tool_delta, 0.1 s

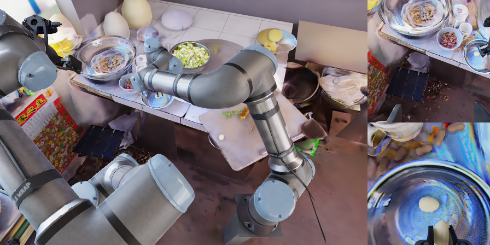R -140 880 803, 0 100 0, 98 0 17, 21. L -405 505 564, 0 88 47, 100 0 1, 88. Camera 940, -1 82 57, 100 1 0

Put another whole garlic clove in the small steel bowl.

R497501537500500500479
